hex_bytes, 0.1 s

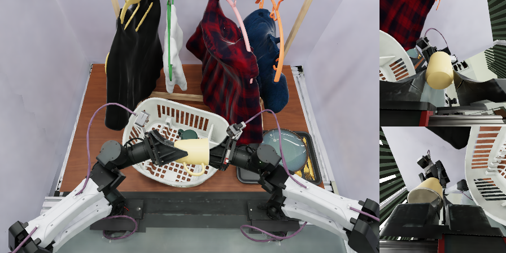R 45 680 271, -94 -6 34, -6 100 2, 6. L -18 639 273, 94 -17 31, 1 -87 -50, 71. Camera 965, 1 88 48, 100 -1 0

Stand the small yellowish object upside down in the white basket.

80281D8027EC8088068697FA7F67FD7F3805807A67
